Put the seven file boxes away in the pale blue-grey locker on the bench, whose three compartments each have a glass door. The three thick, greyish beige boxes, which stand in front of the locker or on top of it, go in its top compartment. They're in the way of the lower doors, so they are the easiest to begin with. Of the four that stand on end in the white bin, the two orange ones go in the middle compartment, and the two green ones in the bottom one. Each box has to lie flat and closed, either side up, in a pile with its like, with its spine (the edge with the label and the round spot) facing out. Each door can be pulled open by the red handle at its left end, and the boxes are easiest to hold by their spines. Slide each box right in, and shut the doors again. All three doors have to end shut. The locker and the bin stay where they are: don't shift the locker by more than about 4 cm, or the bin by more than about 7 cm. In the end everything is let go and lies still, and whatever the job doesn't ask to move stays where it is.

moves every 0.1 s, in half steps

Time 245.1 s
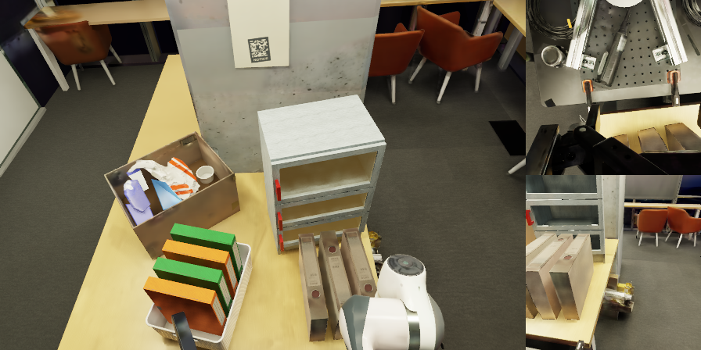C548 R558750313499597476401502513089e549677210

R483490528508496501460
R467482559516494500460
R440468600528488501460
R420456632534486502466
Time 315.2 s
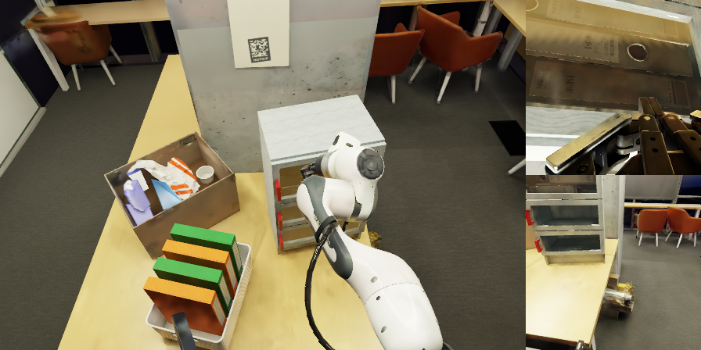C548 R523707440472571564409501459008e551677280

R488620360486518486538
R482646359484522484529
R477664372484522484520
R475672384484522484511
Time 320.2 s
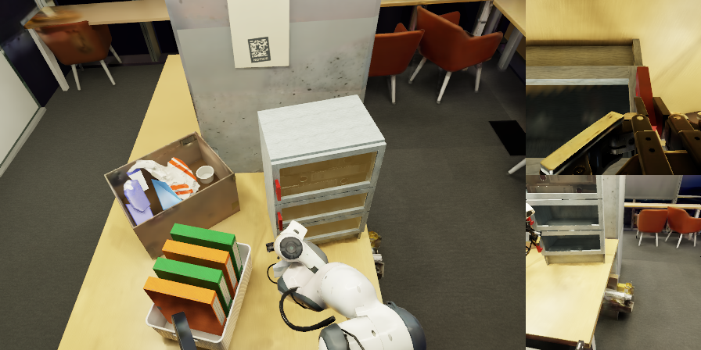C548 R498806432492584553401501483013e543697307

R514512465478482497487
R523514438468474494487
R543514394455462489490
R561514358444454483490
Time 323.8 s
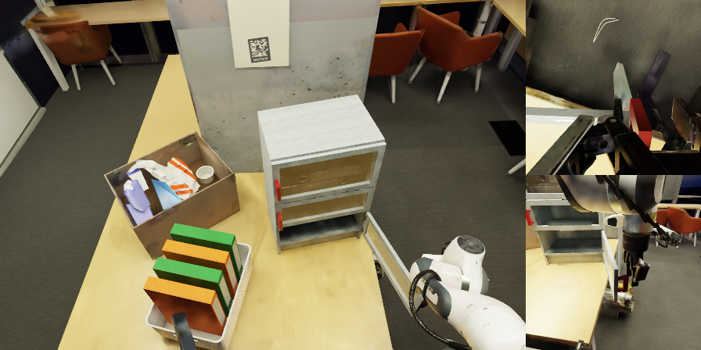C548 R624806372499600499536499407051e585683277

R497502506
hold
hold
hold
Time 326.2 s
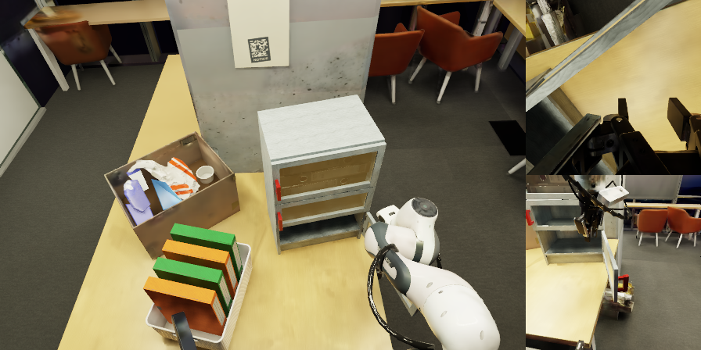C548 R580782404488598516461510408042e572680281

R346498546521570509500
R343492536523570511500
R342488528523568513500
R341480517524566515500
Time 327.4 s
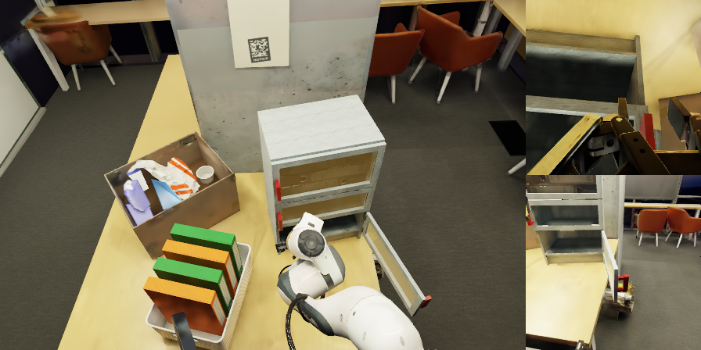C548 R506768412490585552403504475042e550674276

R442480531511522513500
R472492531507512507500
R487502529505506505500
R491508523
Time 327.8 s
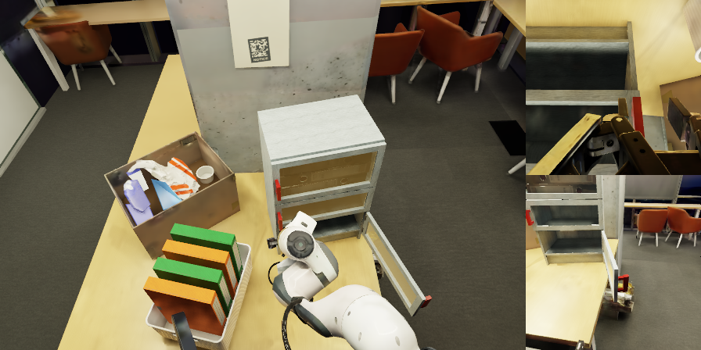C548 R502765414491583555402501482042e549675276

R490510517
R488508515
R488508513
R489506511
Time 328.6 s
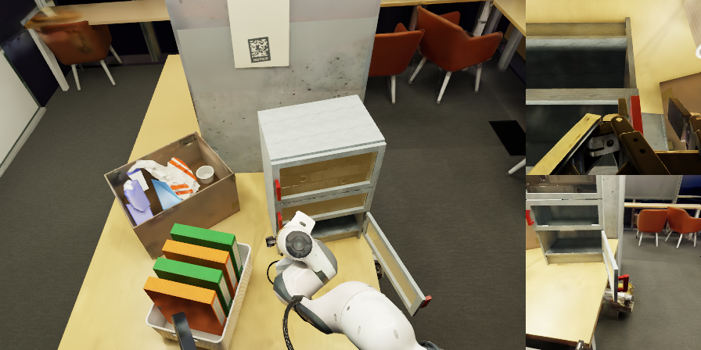C548 R500766416490582557402500482042e549676279

hold
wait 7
R497506524
R492512549
R490520571
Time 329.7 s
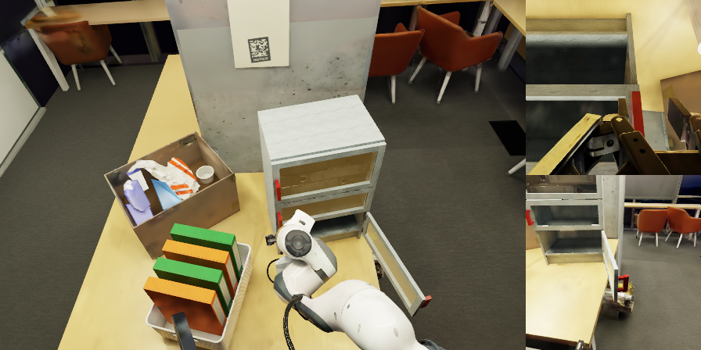C548 R500766418490581558402501482042e550677281

R486528585
R486532583
R485528579
R486524571
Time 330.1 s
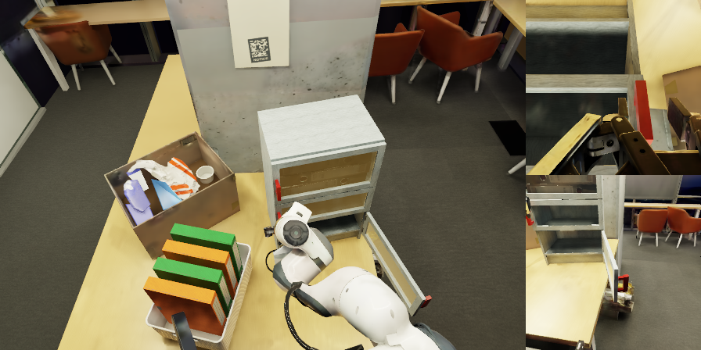C548 R498769428490581558402500482042e550682290

R489518563
R493514545
R497510528
R500508516496502498460
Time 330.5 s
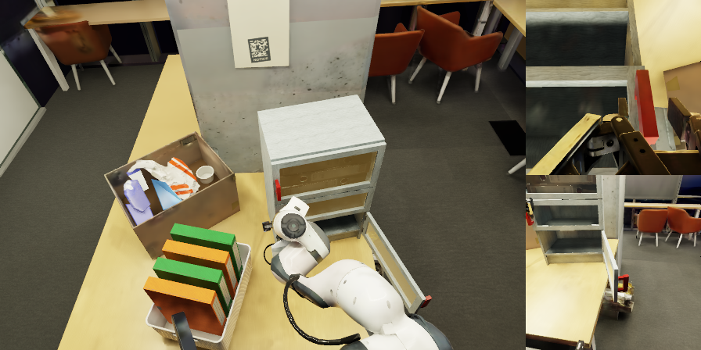C548 R497770434489581558402500482042e550686295

R501506510496502498460
R501504506496502498461
R504504504496502498471
R508504487494496497480
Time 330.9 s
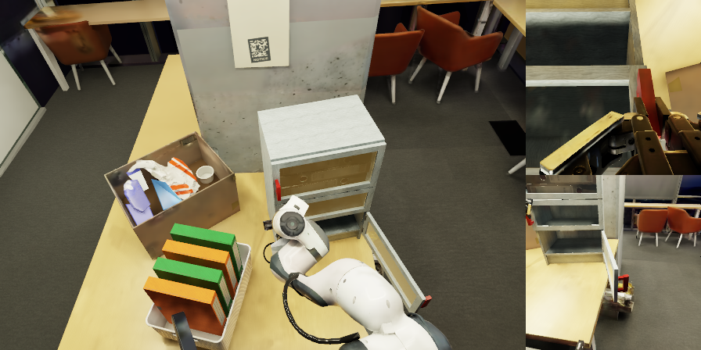C548 R497770435490582557402500483013e550686296

R507504471494490499487
R520504436488478499487
R530504403484468496487
R552504363481456494490
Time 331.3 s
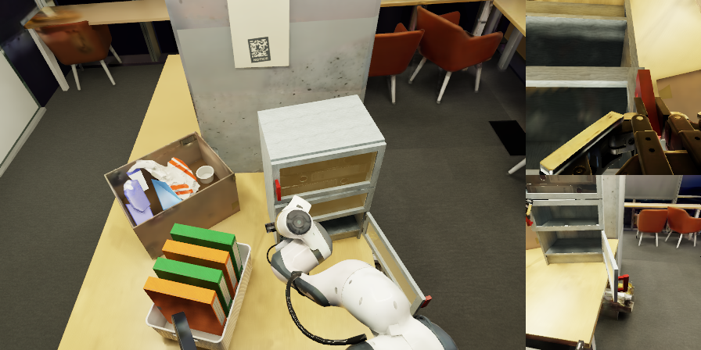C548 R498770430485584552404499474014e553684293

R570504333479450489490
R590504319481446488490
R602504319484446484490
R613502332490450483490
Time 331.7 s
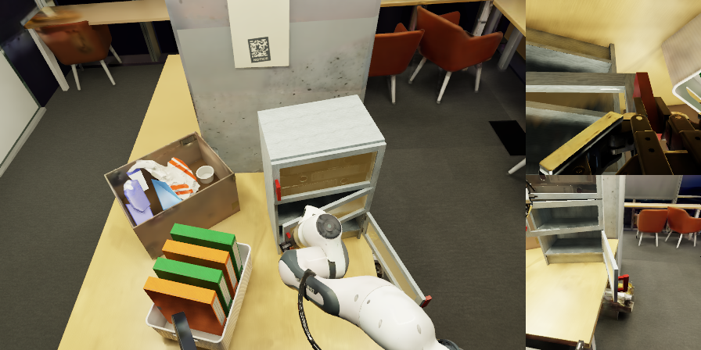C548 R507770410473588538414496449014e556676279

R596502368494464485490
R604502371496464485490
R622502371500458486490
R645502364499448488490
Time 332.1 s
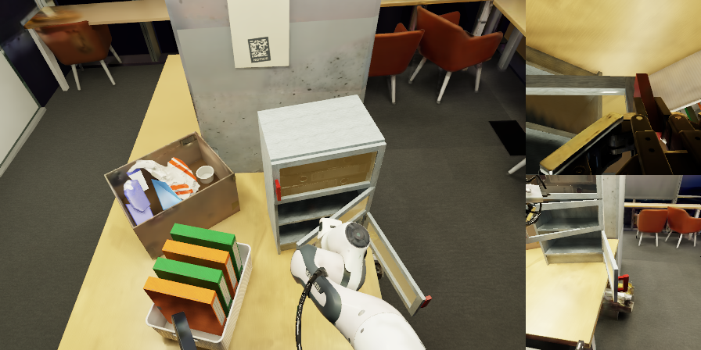C548 R520771393468591528428496431014e548671264

R665500364503444490490
R678500372505444493490
R686500391507444495490
R688500407506444497490e519496478
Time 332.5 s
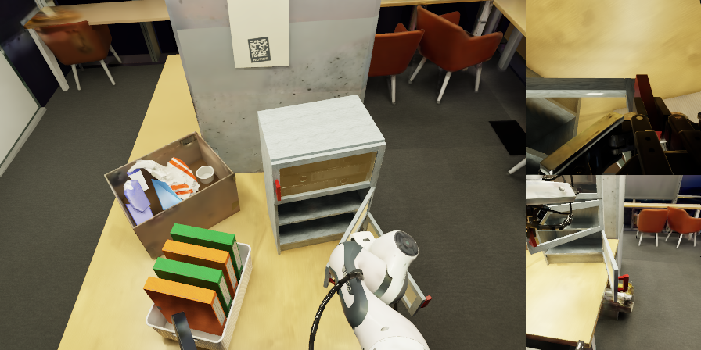C548 R544771375464592517452497412014e544670254

R688500428506444499490e545498507
R688500442506442499490
R684500461504440500490
R684498473502438502490
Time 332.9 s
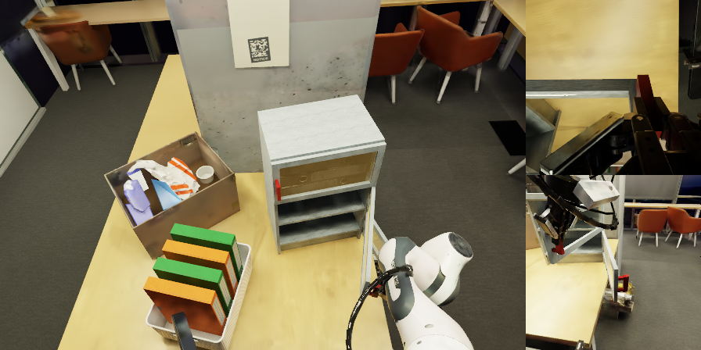C548 R572771366462592509479500402013e552670257

R684498490500438504490
R687498502500438504490
R683498518498438504490
R678498529498440504490
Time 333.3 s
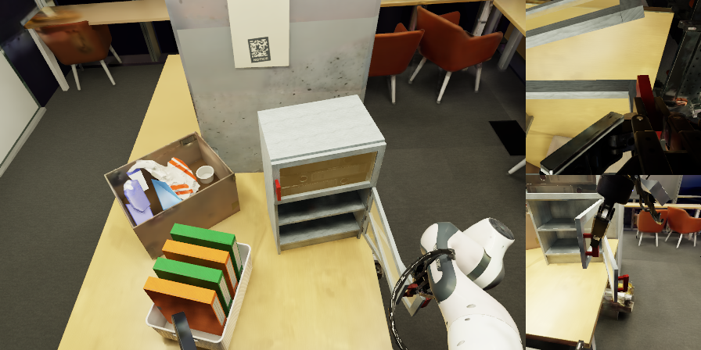C548 R599771366462592497508500400013e568674268

R655498534497446506490
R636498538499452506490
R603498534499464506490
R577498527499472506490
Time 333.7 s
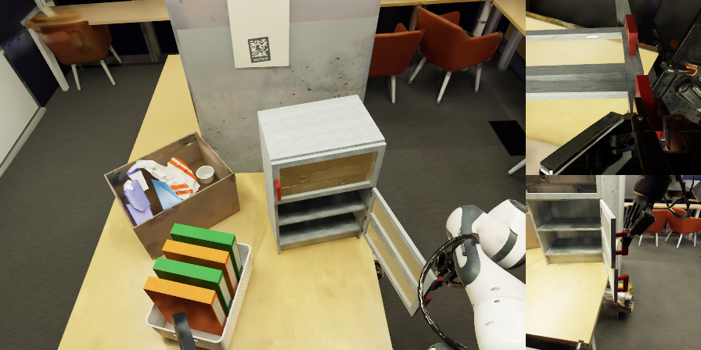C548 R618771371463592487529499404013e582683279

R548496518501482506490
R527496509502488504490
R514494504502492504537
R508494501502494502537
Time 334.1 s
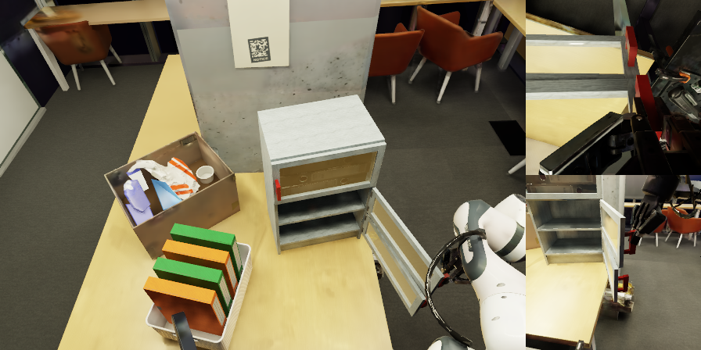C548 R622771373463592485534498406019e587687283

R506494501502496502536
R502494502504496502526
R500496502504496504517
R500498502504496504508
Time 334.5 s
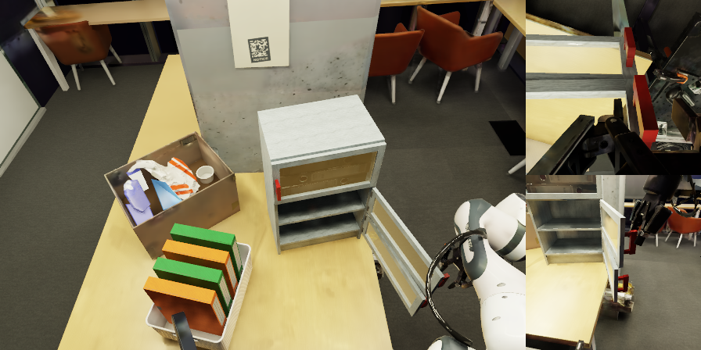C548 R623770372463592485535498406050e587687283

hold
hold
hold
hold
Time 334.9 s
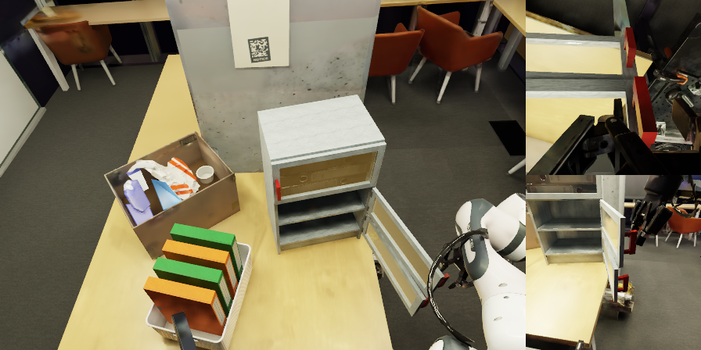C548 R623770373463592485536499407050e587687283

R496498502
R496498502
R496498502
R496498502
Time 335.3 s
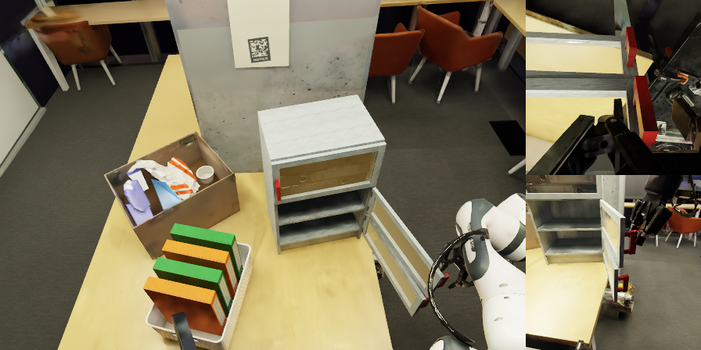C548 R623770373462591485536500407050e588687283

hold
hold
hold
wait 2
R521478507
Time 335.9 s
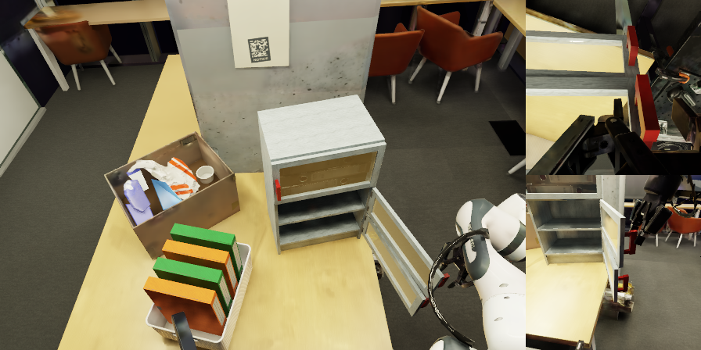C548 R623770373462591485536500407050e588687283

R541454515
R535412526499512492516
R526382537496522485516
R471376541494536483514
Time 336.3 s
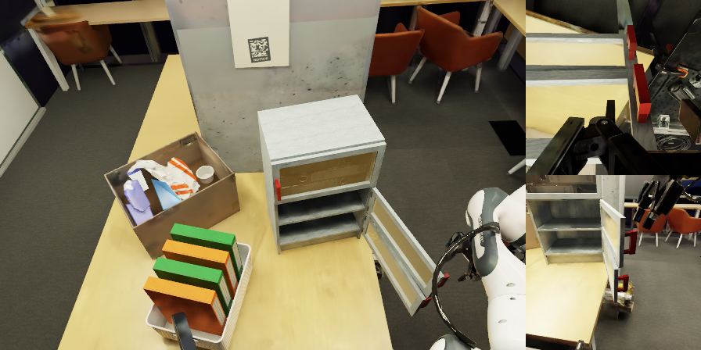C548 R626757375463592488530500405064e588688284

R420382545492546483500
R368418541493550489500
R337448529496552496500
R325488518501550506500
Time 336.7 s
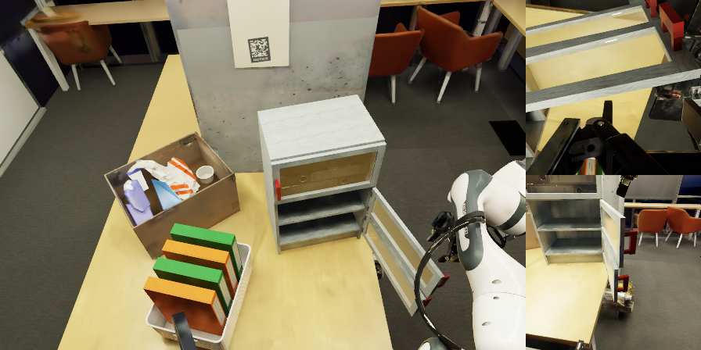C548 R607742384462592495508498400067e580683282

R326520510505548513500
R329546502507546523500
R333562498509542527500
R335572499510538533500
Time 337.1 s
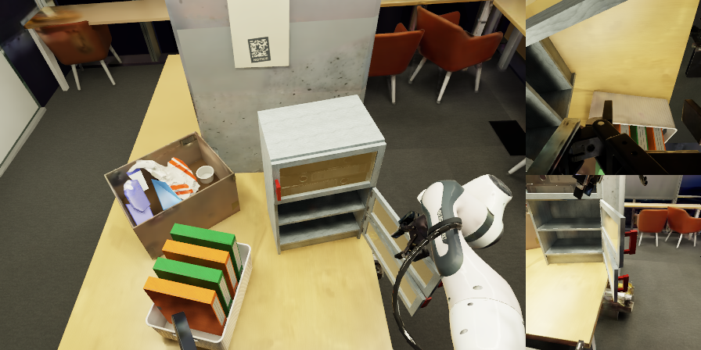C548 R580745389447585507490502401067e570676274

R337576499512534536500
R339578501512530538500
R341578503512526538500
R344580506512522538500
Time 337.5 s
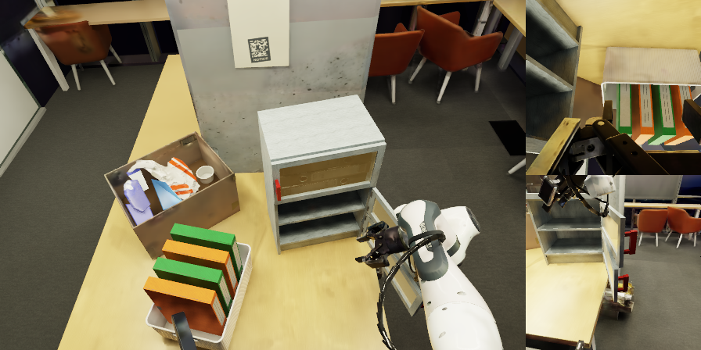C548 R553754392429568519476503403067e564674271

R346580508512518536500
R350582512512514534500
R349586516510512531500
R350590525507508527500
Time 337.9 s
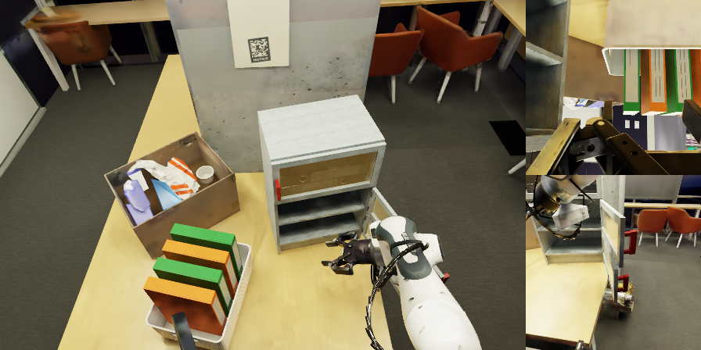C548 R528762396417549528469503405067e563675274

R351594531503504523500
R351596537502500516500
R350598543501498512500e507552597
R349596551499496506500e498560604
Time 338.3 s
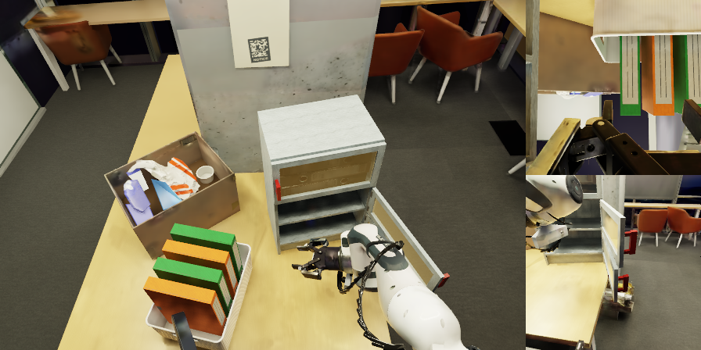C548 R504774400412539528469500405067e564680284

R348596557498494500500
R350594561499494494500
R350594563499494492500
R358590560499496492500
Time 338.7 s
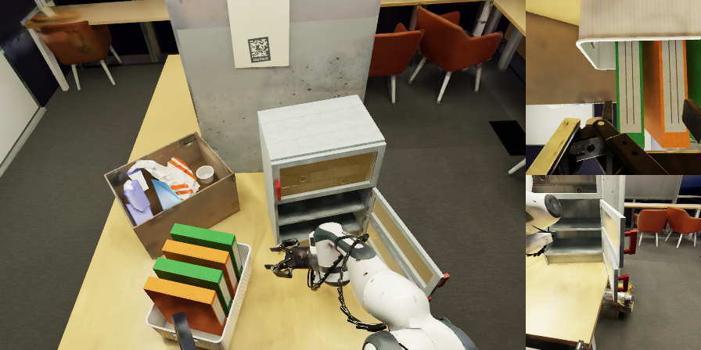C548 R481784406411539524473499404067e561689298

R367586555497496492500
R390574547499498492500
R410564542499500492500
R434554532499500492500
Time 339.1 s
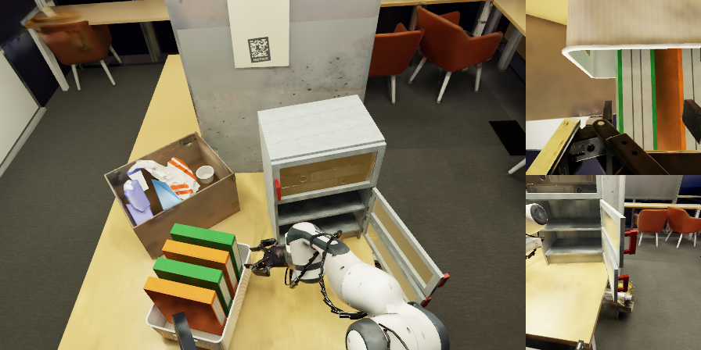C548 R463792412411539523475499403067e556698308

R449546526499500492500
R470536519499500492500
R485530510499500490500
R495526505497500490500
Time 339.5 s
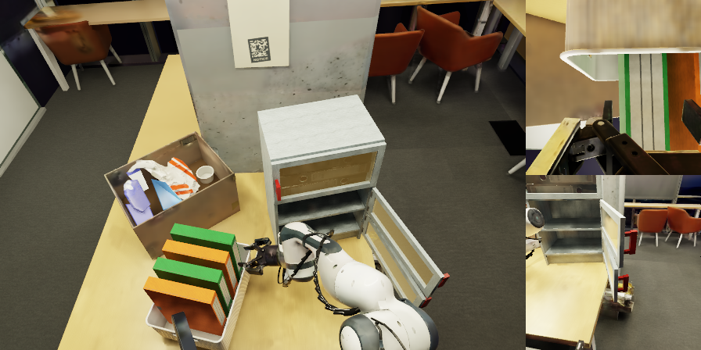C548 R458795415411538523474499403067e554703312

R498524500497500490500
R498522498497500490500
R498524496499500490500
R496520496499500492500
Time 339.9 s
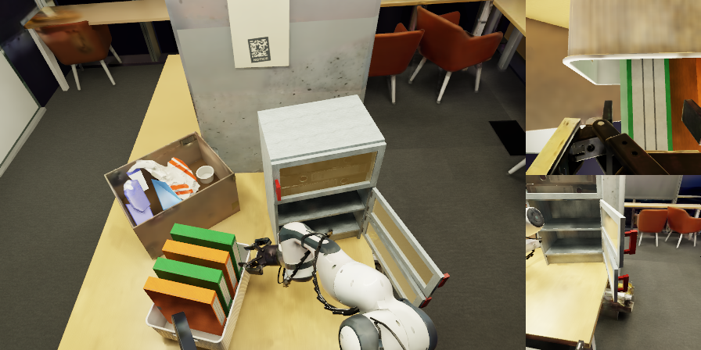C548 R458796415412541523474499403067e553703312

R496514496499500494500
R500508498
hold
R504500500
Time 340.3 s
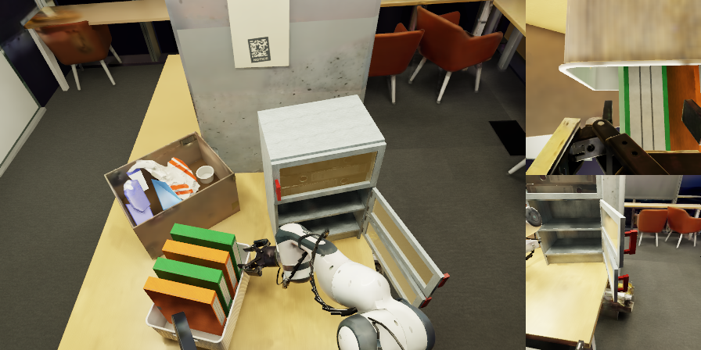C548 R458798415412543523474499403067e553703312

R504500500
hold
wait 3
R490498501
R479498504
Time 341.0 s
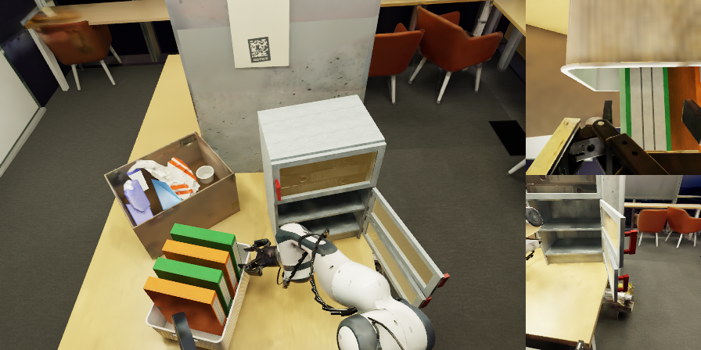C548 R458798415413543523474499403067e553703312

R469498506
R460500511
R452504512
R446506514
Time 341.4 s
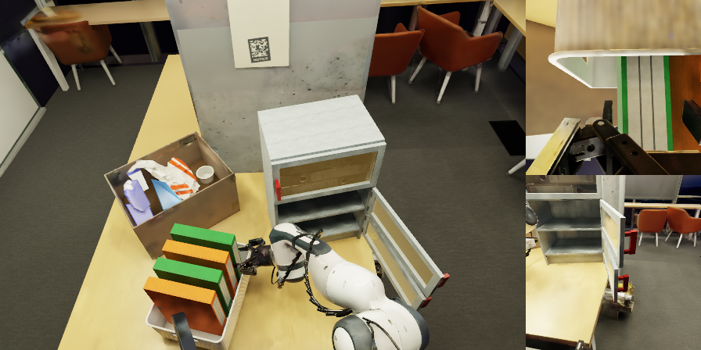C548 R453797415412543523474499403067e550704313

R460508511
R477508511
R495506509500500500491
R505506509500500502491
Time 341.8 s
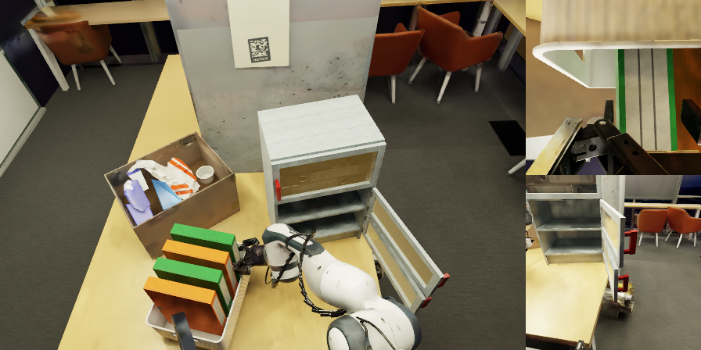C548 R448797416413543523474499403061e547706314

R505504507500500502460
R502504504500500502460
R500490502500500502460
R502478502500500502460
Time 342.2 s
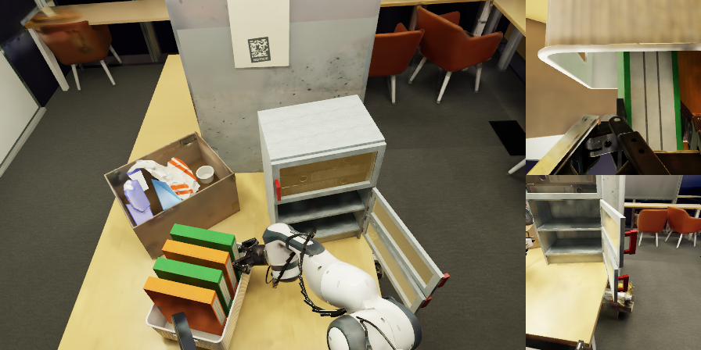C548 R448797416413543523474499403045e547706314

R504446500500500502460
R506414501500500502460
R506364499
R505326495
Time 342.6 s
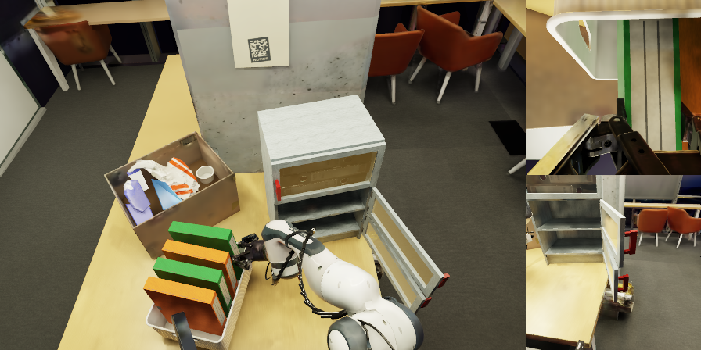C548 R448789418413543524473499404045e547703311

R503296488
R506286483
R513288477500498496490
R521294474501498492490
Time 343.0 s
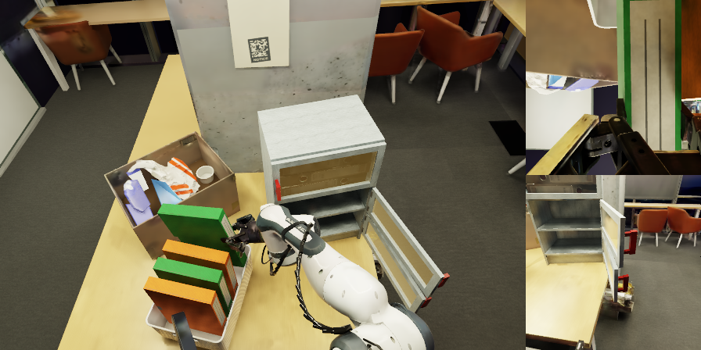C548 R448759419413543524473500404045e546691301

R550314472502504470490
R574330470502510450490
R593366465504518432490
R600392457507522426490
